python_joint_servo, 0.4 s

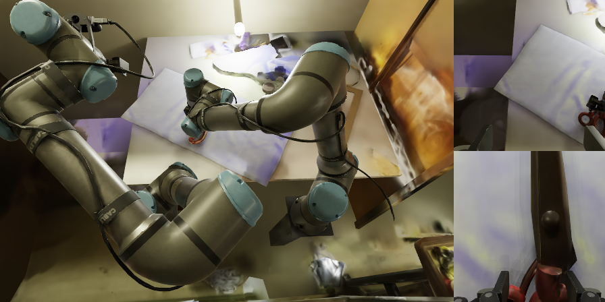R joints -33 -118 -102 -49 91 84, 441 130 38, 0 1 -100, -46 -89 -1, 58. L joints -46 -53 -109 -85 73 40, 372 366 444, 49 3 -87, 1 -100 -3, 88. Camera -193 23 980, 46 -1 -89, -4 -100 -1
right.servo_j([-0.581, -2.068, -1.772, -0.855, 1.596, 1.468])
right.gripper.move(0.058)
left.servo_j([-0.802, -0.930, -1.907, -1.481, 1.269, 0.695])
left.gripper.move(0.088)

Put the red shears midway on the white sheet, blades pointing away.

right.servo_j([-0.579, -2.082, -1.778, -0.841, 1.593, 1.470])
right.gripper.move(0.079)
